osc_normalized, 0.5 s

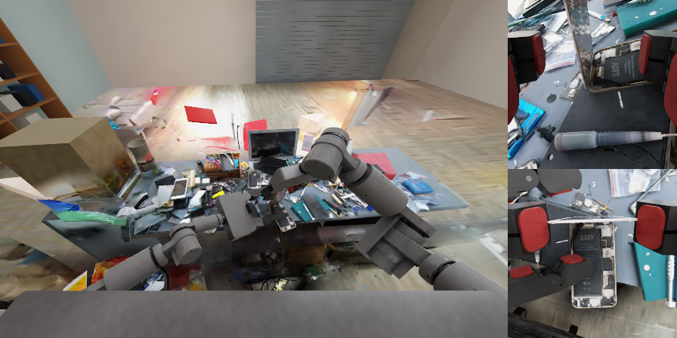R 664 -116 142, 42 15 -90, 33 -94 0, 52. L 666 -90 64, 55 -74 -38, -82 -39 -41, 106. Base. Camera 131 1 756, 75 0 -66, 0 -100 0

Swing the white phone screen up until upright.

[0.090, 0.035, 0.024, -0.009, 0.039, 0.001, 0.22, -0.004, 0.006, -0.012, 0.032, 0.002, 0.002, -1.00, 0.000, 0.000, 0.000]
